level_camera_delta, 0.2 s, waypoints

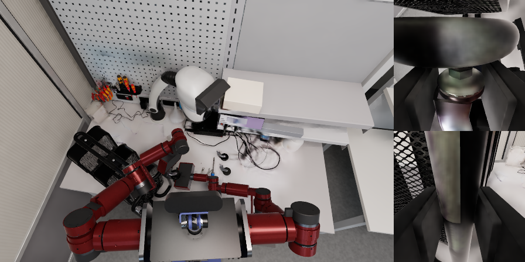R -166 1254 441, -94 28 19, 20 0 98, 23. L -159 1139 414, -26 90 -35, 50 43 75, 30. Camera 1496, 0 86 51, 100 0 0

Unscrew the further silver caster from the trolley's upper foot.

R500500500500500500494 L501499500491500506501
